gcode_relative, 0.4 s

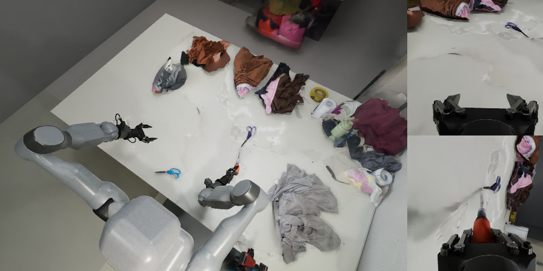R 554 -117 87, 89 -15 -44, 46 13 88, 34. L 418 412 220, 66 -34 -67, -47 -89 0, 88. Camera 120 -162 1367, 36 25 -90, 57 -82 0

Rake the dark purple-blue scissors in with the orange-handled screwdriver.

T1 G91 G1 X41.1 Y-6.3 Z32.3 A-0.4 B0.1 C3.2 S0.0
T2 G91 G1 X0.0 Y0.0 Z0.0 A0.0 B0.0 C0.0 S89.4
